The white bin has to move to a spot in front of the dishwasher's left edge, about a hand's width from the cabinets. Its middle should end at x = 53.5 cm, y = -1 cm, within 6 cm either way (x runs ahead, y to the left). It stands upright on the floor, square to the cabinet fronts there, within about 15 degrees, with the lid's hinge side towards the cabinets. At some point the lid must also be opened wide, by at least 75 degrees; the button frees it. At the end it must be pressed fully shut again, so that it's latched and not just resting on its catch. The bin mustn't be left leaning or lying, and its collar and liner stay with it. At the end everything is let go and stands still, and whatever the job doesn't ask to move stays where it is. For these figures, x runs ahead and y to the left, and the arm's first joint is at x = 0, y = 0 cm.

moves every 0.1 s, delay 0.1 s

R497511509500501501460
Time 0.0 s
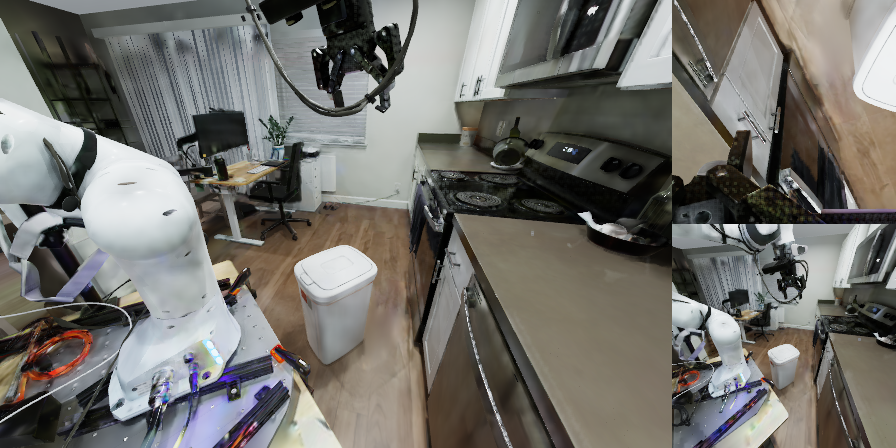C528 R510505361524595519422507562087e389466294

R494521518499501501460
R489539535499503502460
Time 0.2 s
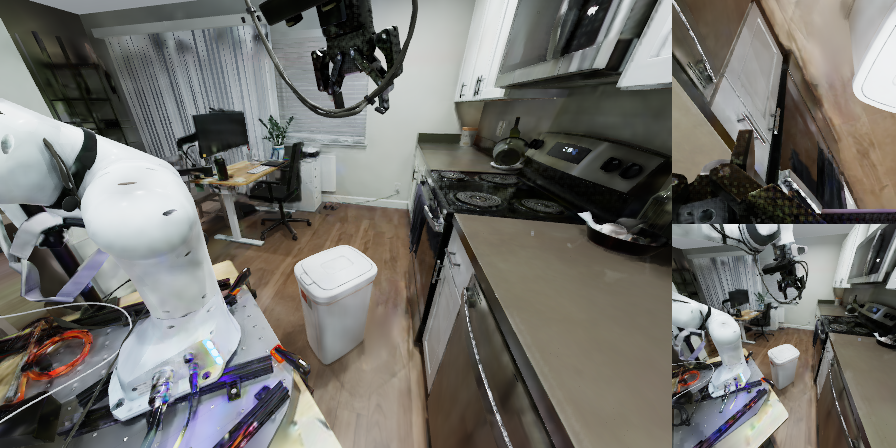C528 R510506362524595519422507562080e389466294

R486552549499504502460
R484563557498505503460
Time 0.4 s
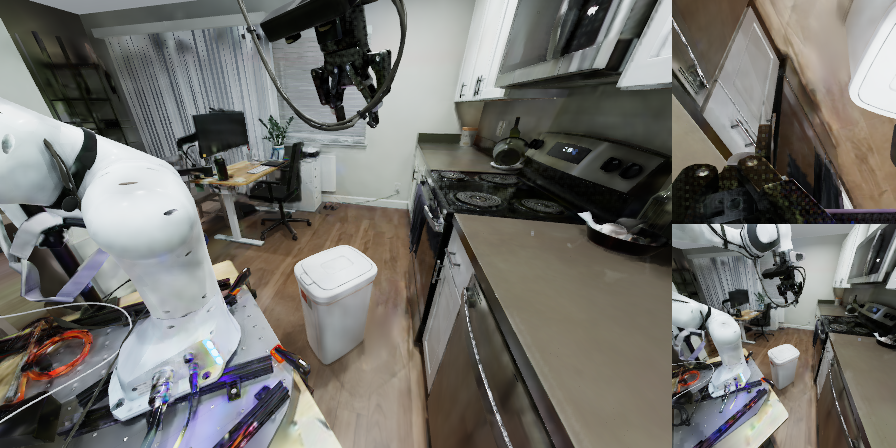C528 R508511366523596518422507563061e390465294

R483569560498505504460
R483571560498506504460
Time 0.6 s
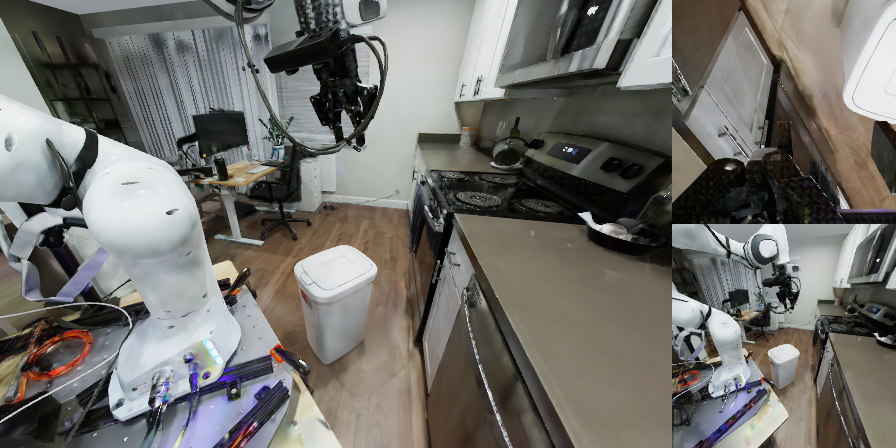C528 R505521375521596516423506564042e391464296

R483571559499506504463
R483571558499506504472
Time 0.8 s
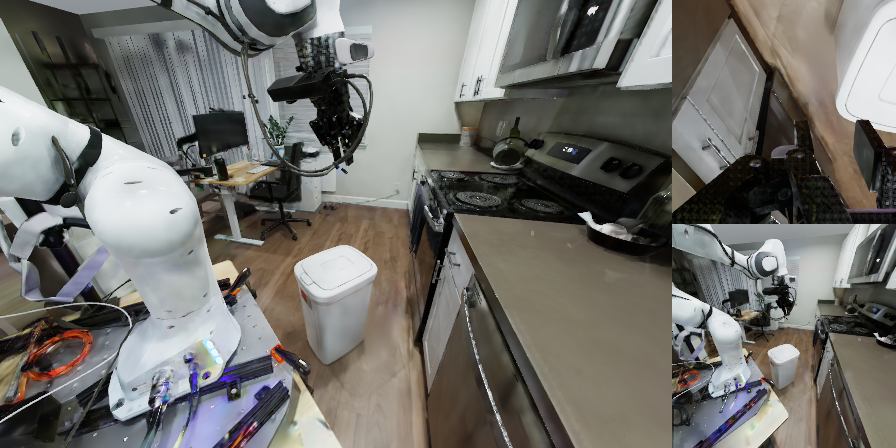C528 R502531384520597514425506565024e395461299

R482572558498506504482
R482572557498506504491
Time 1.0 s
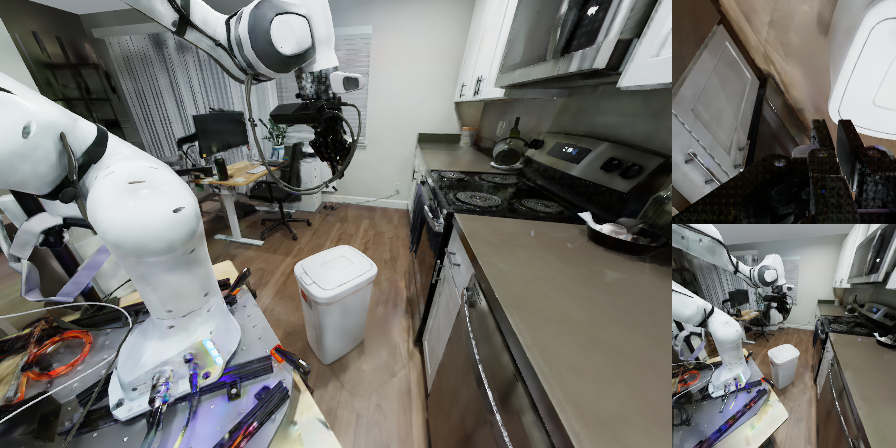C528 R498545394518598513426505568000e401456305

R481574558498506505500
R481575557498506505500
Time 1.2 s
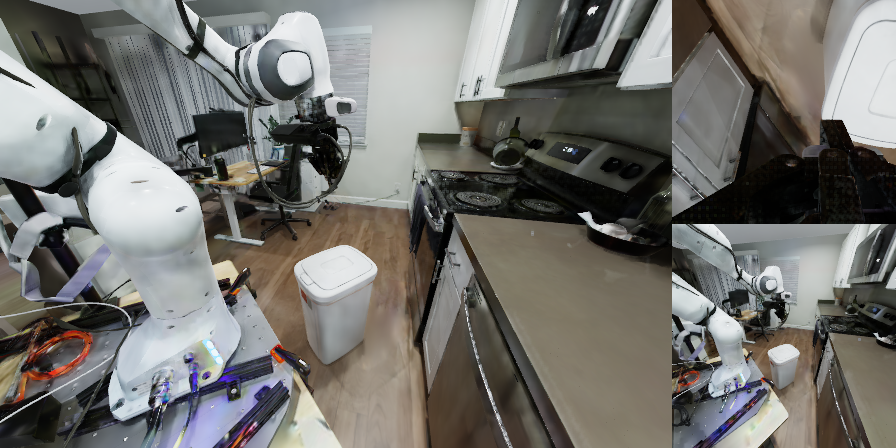C528 R495552400517598511428505569000e405453310

R480577557498506505500
R479578557498506506500
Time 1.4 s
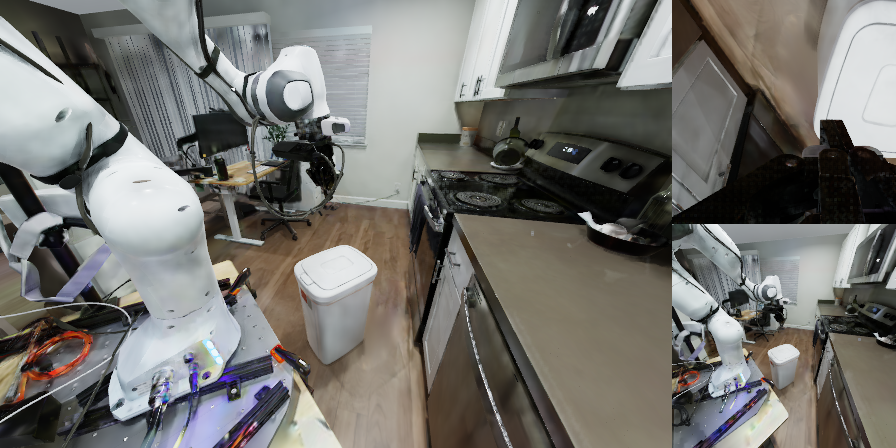C528 R492563407516598510429505570000e412450318

R479578558498506506500
R480579558498505506500
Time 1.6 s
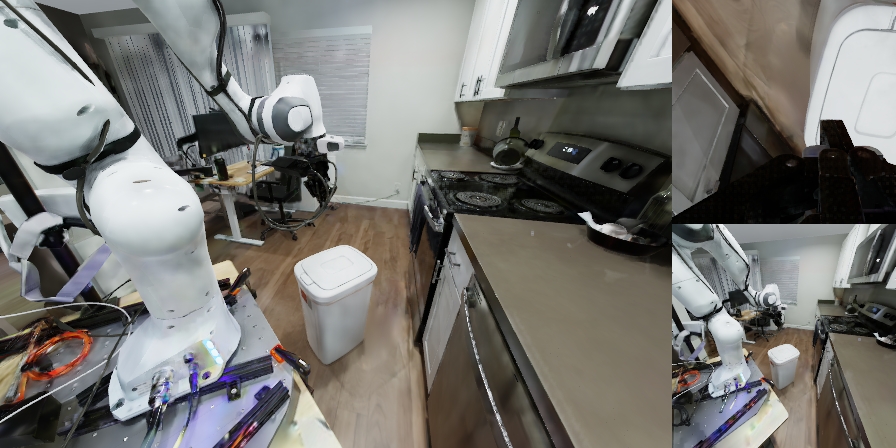C528 R488574414514599508431504572000e420448328

R481580557498505505500
R481583555498505505500
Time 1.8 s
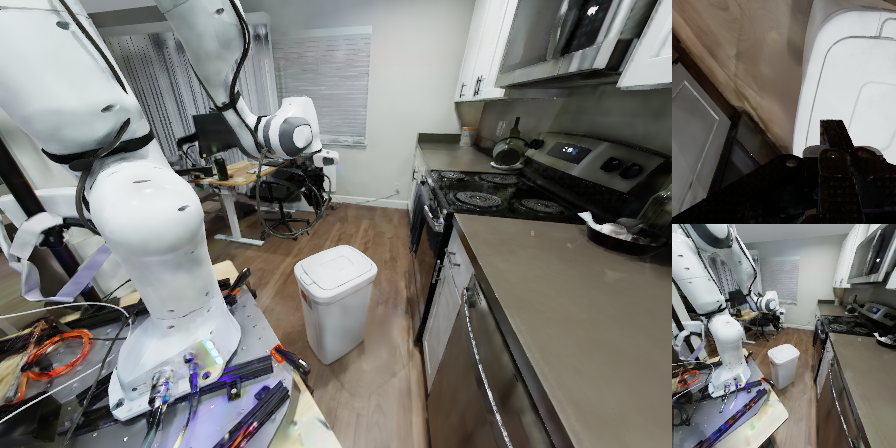C528 R483585421512599507432503574000e429448338

R481585554499506506500
R478586553499506506500
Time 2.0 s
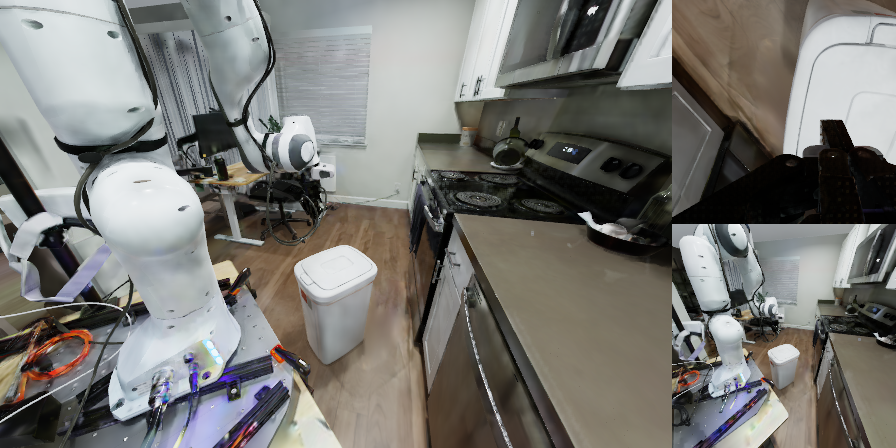C528 R480596427510599505434503575000e439451349

R477588551499506506500
R477589549499505505500
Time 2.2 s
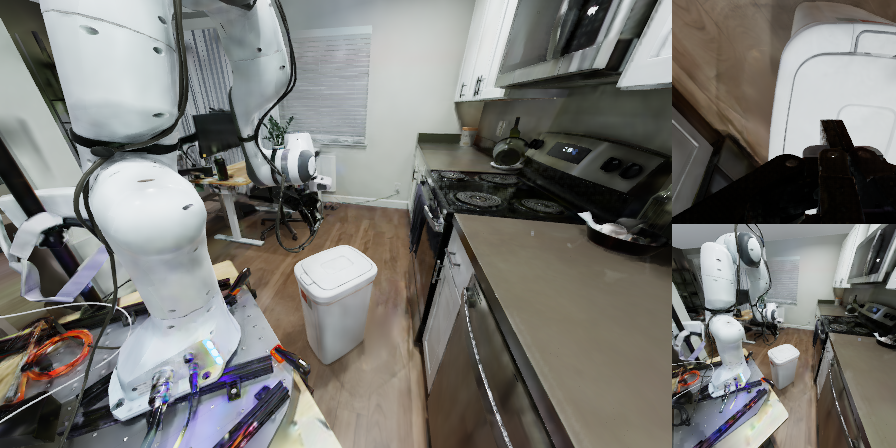C528 R475608434507600504436502576000e448457359

R478590548498505504500
R478590547498505503500
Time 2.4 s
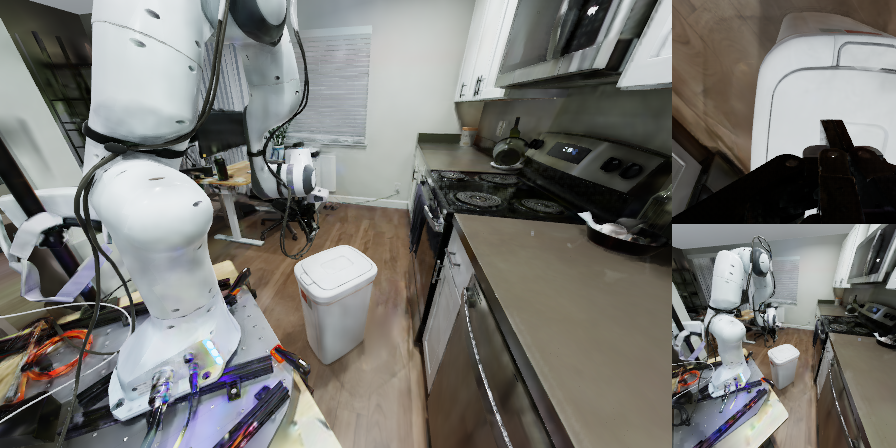C528 R471620439504600503437500578000e454465370

R479589547498505502500
R482583545499504502500
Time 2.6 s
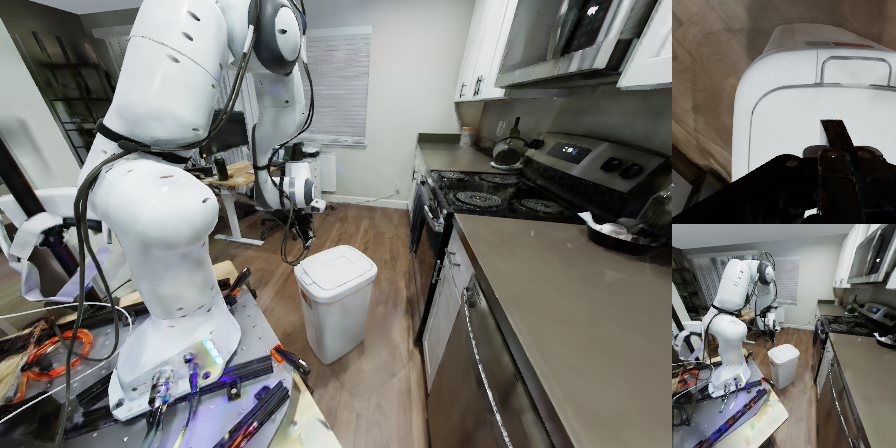C528 R466632445501600501439500579000e456474381

R484578542500504501500
R490562535500504501500
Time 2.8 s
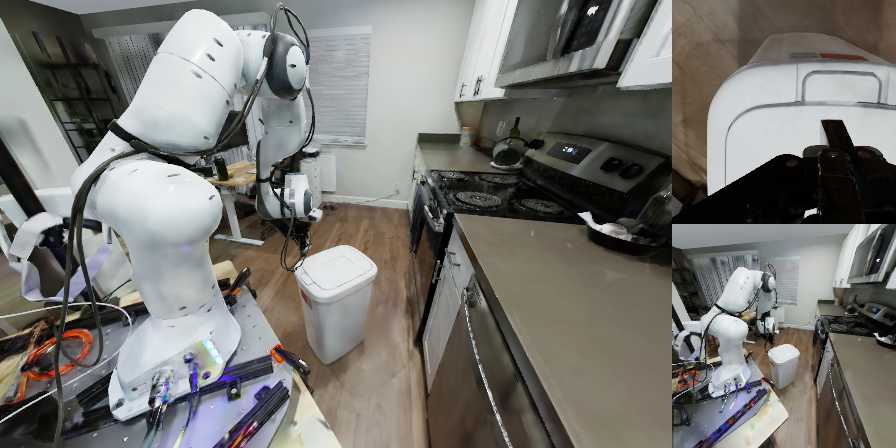C528 R461646451499600499441500580000e456486391

R495548529500503500500
R500529522
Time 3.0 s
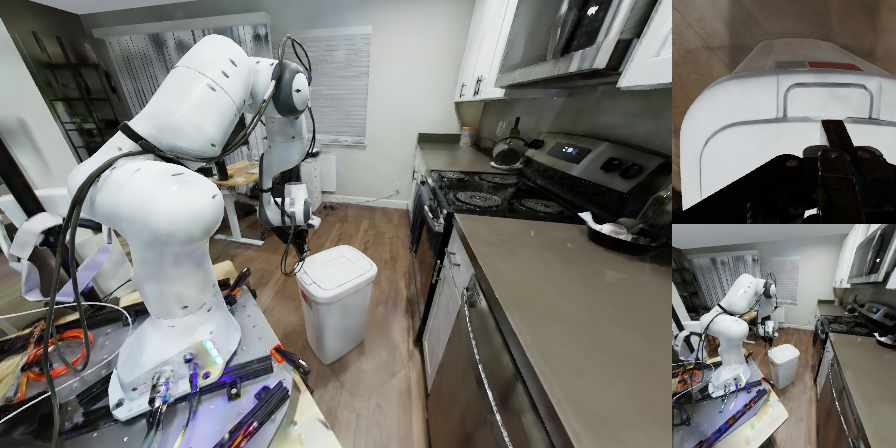C528 R459653454499600499441500581000e457492395

R504515516
R506506510
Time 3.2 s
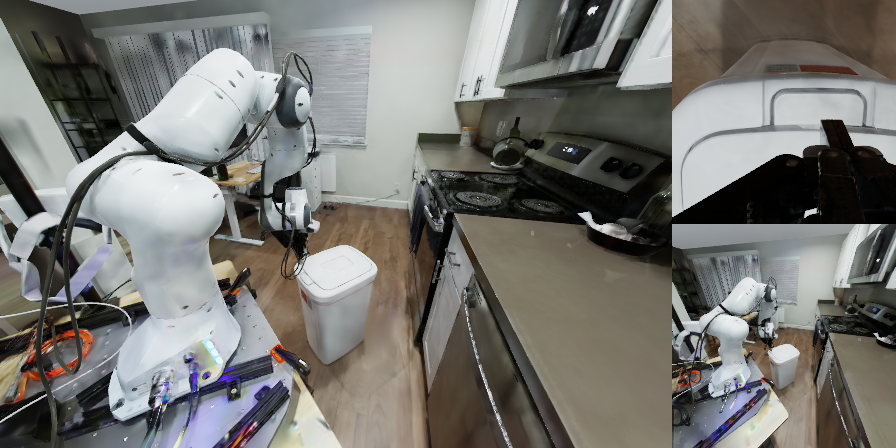C528 R458658456498600499441500581000e457497397

R506501507
R505500505
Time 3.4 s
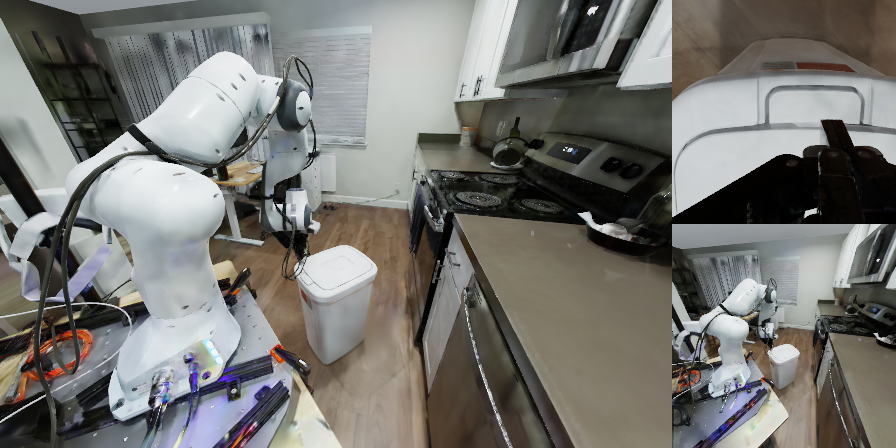C528 R459658457498600499442500581000e457498398

R503501503
hold
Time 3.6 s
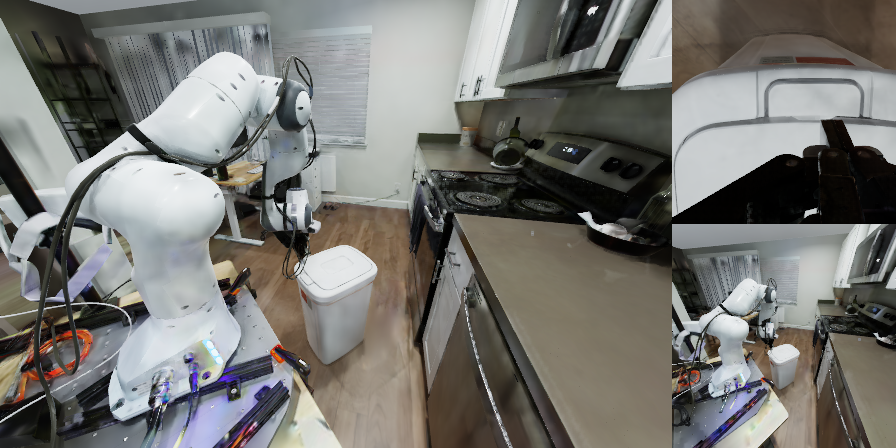C528 R459658458499600500442500582000e457498398

hold
hold
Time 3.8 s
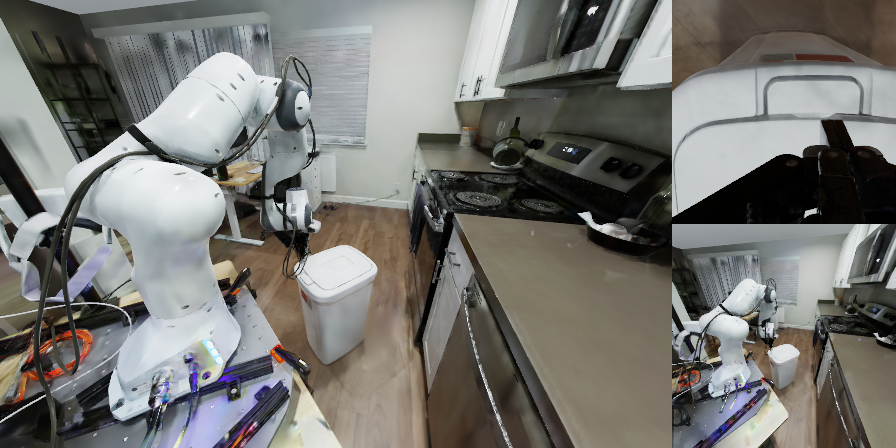C528 R459658458499600500443500582000e456498398

hold
hold
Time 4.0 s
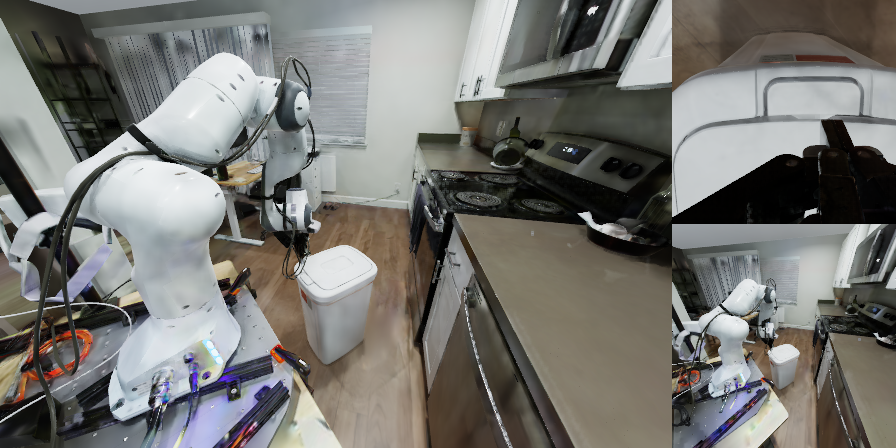C528 R459659458499600500443500582000e456498398

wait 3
R500513500
R500527500
R500544501
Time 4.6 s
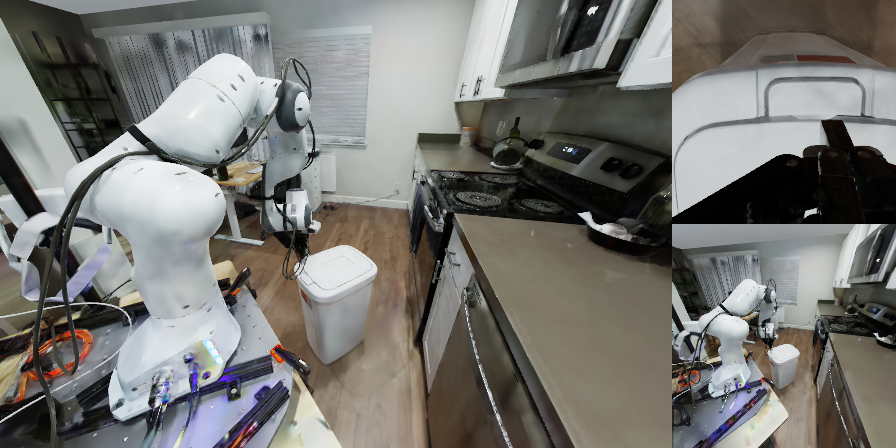C528 R460660458499600499443500582000e456499399

R500556503
R499556505
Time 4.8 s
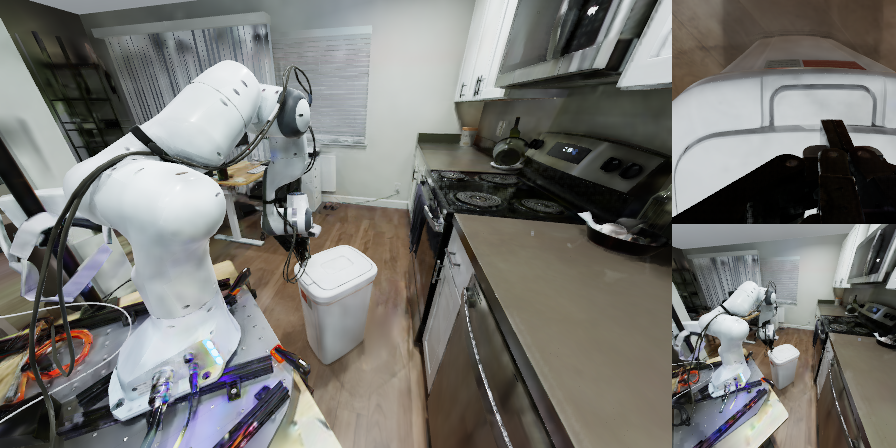C528 R460665457500600498443502582000e456504400

R499551507503500500500
R500539508503500500500
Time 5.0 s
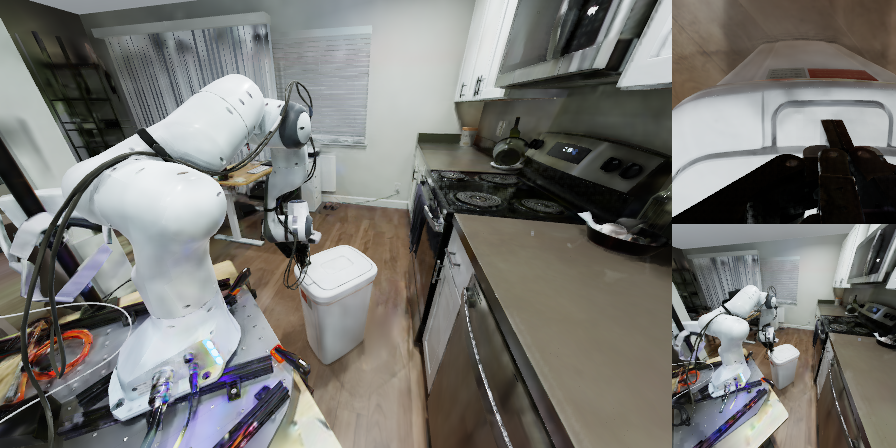C528 R460673456499600497443502582000e456510402

R501529509504500500500
R500522509503500500500
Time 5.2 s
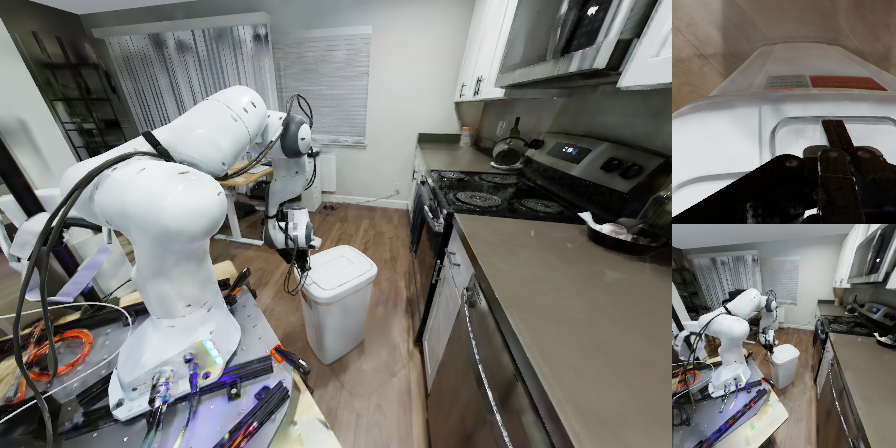C528 R459679456499600497443502582000e456516404

R499519507503499500500
R497518505503499500500
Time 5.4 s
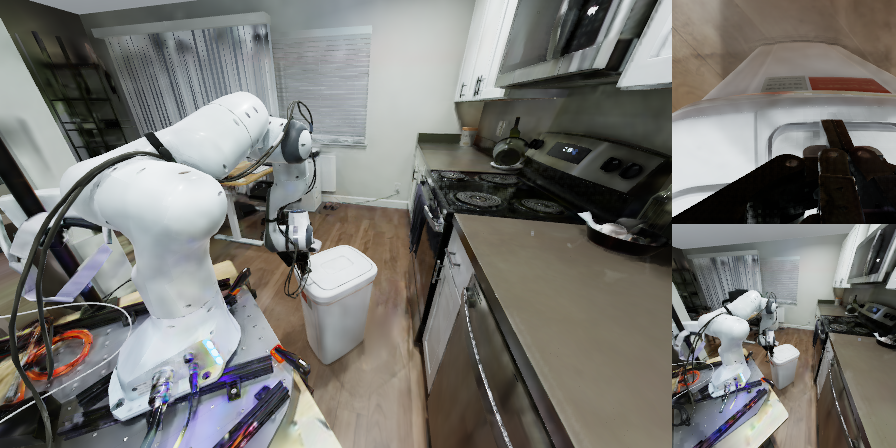C528 R459682457499600497443502582000e455519404

R496519503503499500500
R497514503503499500500
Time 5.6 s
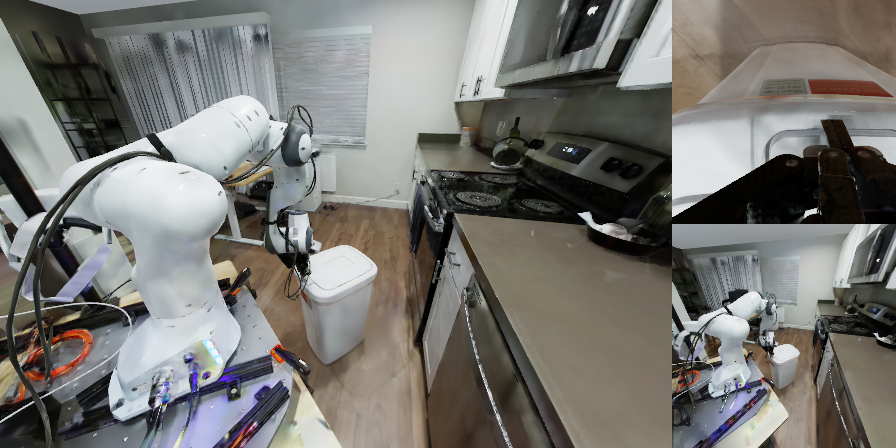C528 R459684457500600497443502582000e455521405

R498512504503500500500
R498499502503500501500
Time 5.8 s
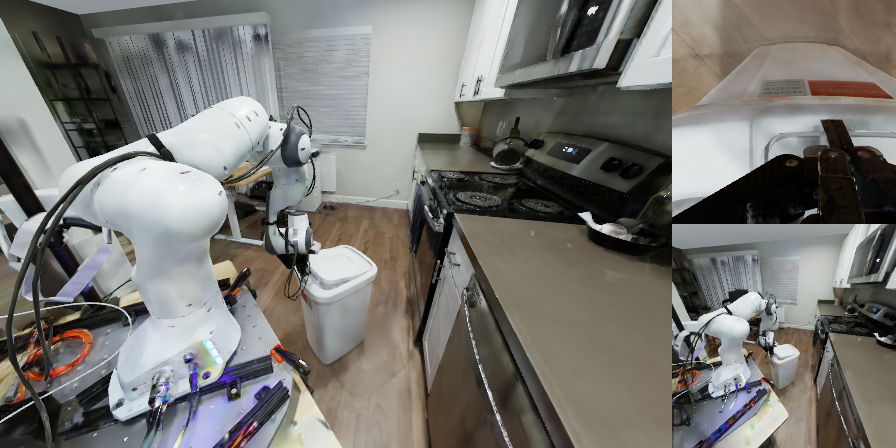C528 R459685457500600497443502582000e455521405

R498486501503500501500
R501471497503500501500
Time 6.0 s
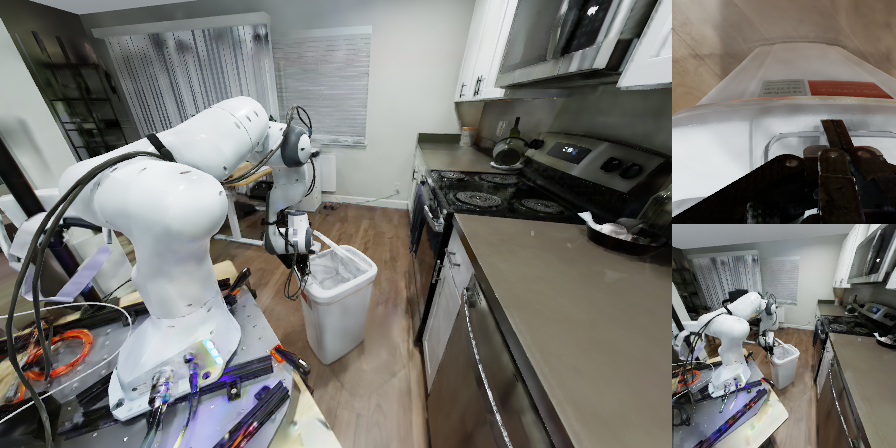C528 R459684457500600497443502582000e455521405

R505456492
R520453478
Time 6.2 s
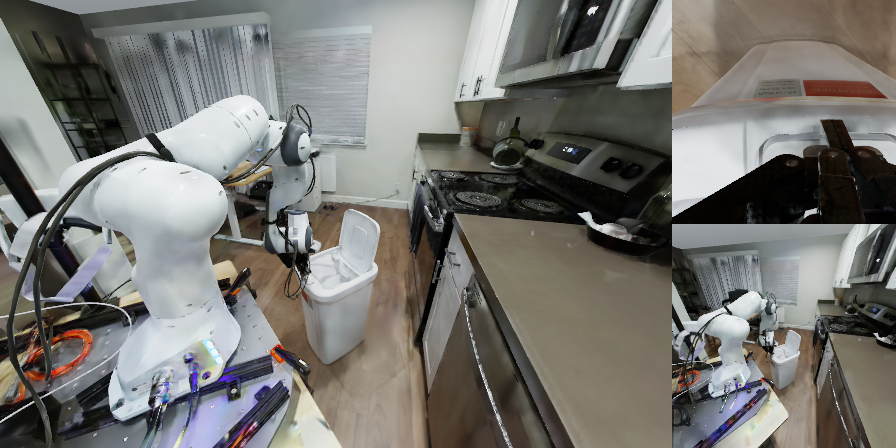C528 R459683458500600498443501582000e455519405

R533453466
R546460457
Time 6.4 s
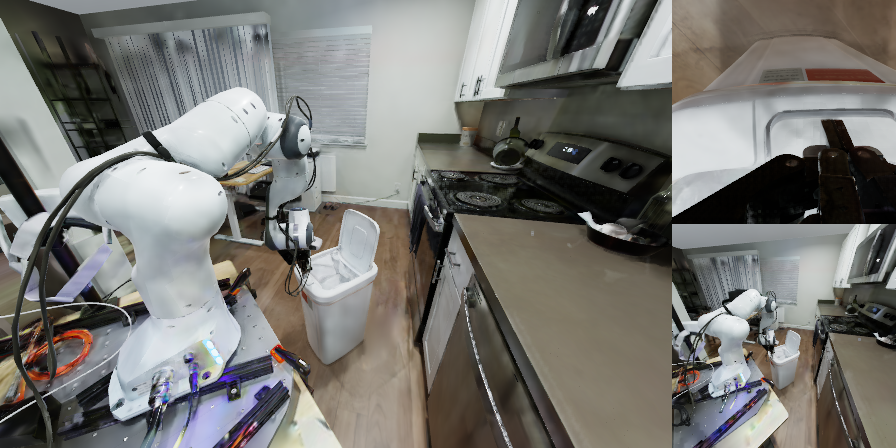C528 R462678456500600498444502583000e456515403

R552467452
R556474460502497502500
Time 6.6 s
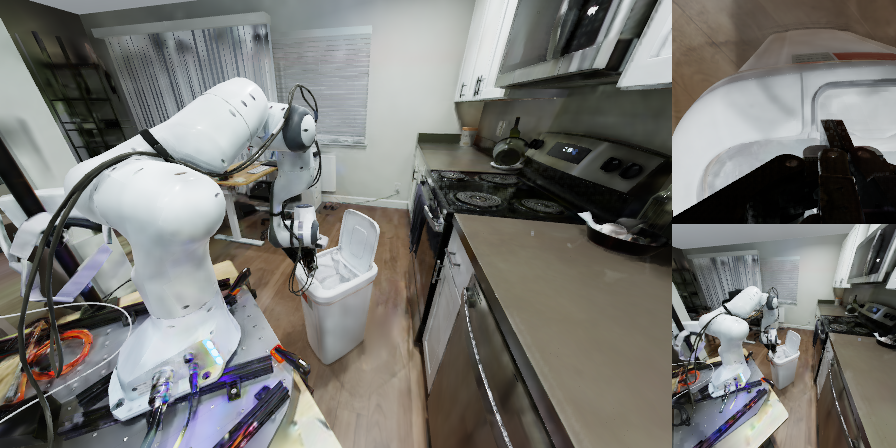C528 R470673451501600498445502583000e460510401

R558477469502497501500
R558482487502496501500
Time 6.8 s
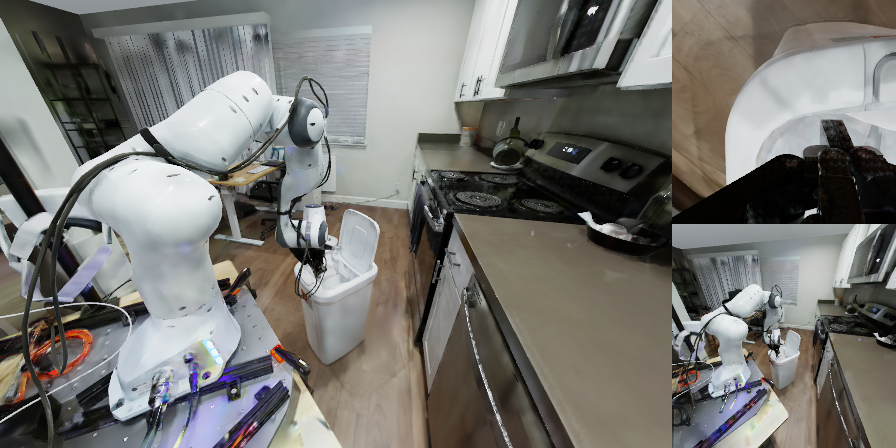C528 R480671445500600498446502584000e466507397

R556485501502496501500
R544488508501496502500
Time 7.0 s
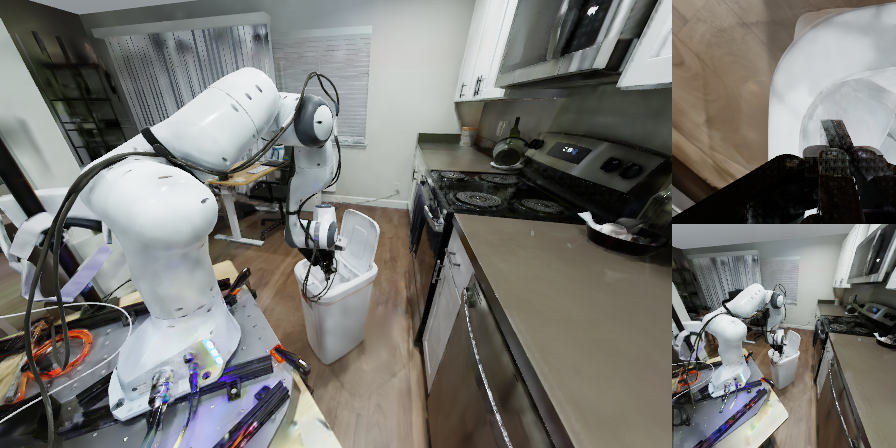C528 R490669443501600499446502584000e471506393

R534491512501496502500
R518495510501497502500
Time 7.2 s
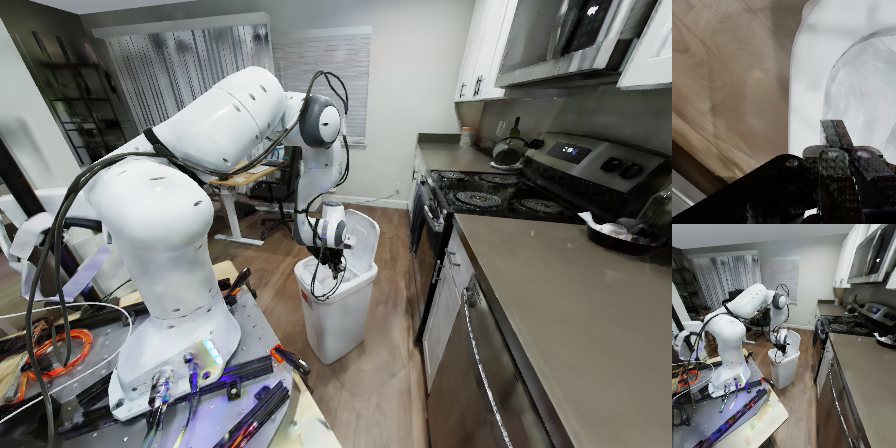C528 R498668443501600499445501584000e475506390

R505499507501497502500
R497502504500497502500
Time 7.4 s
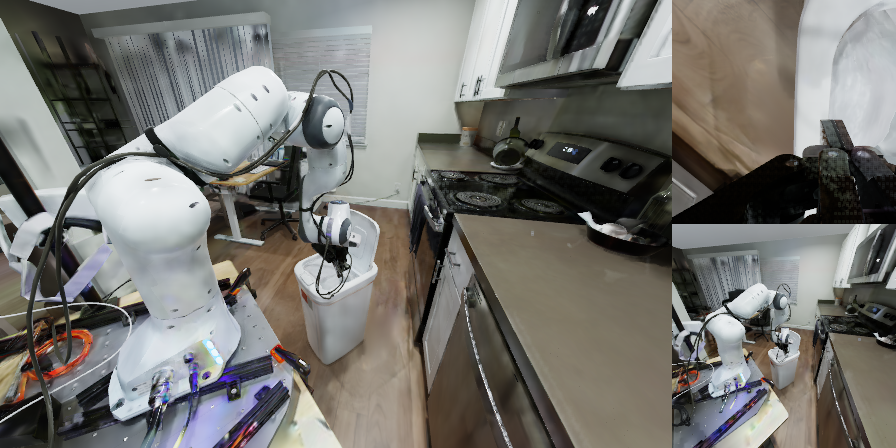C528 R502666445501600500445501584000e477506389

R495502503500497502500
R496501502500497502500
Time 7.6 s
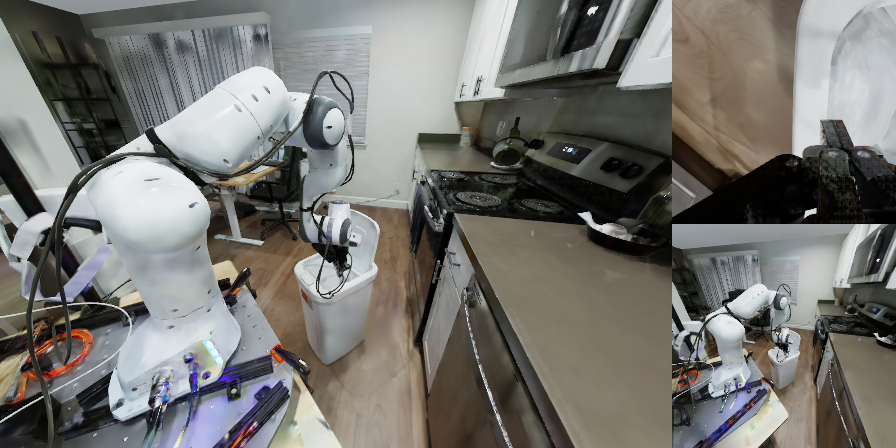C528 R502667445501600500445501584000e477507389

R498500502500497501500
hold
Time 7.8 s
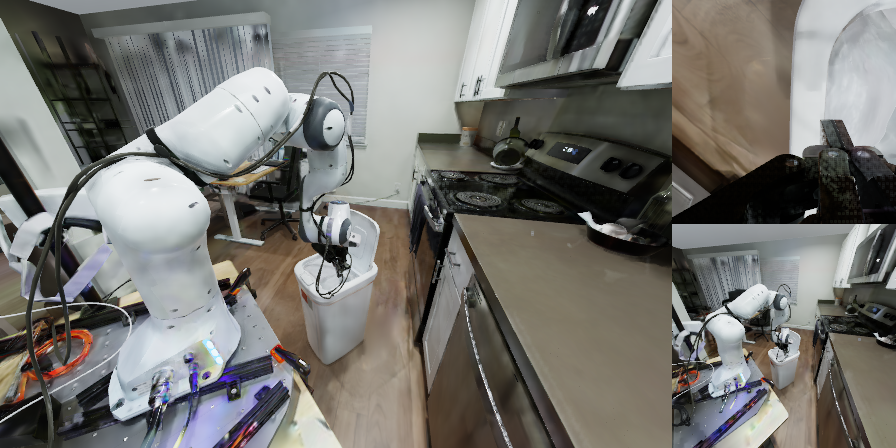C528 R501667445500600499444501583000e477507389

hold
hold
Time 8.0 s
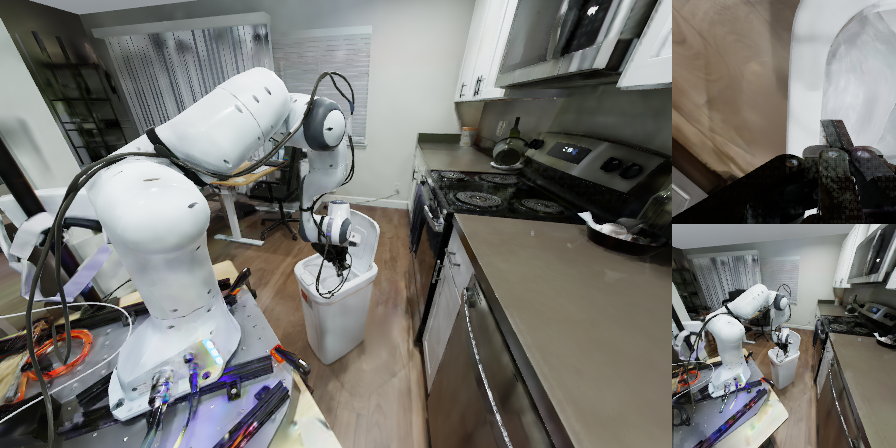C528 R501667446500600499444500583000e478507389

hold
hold
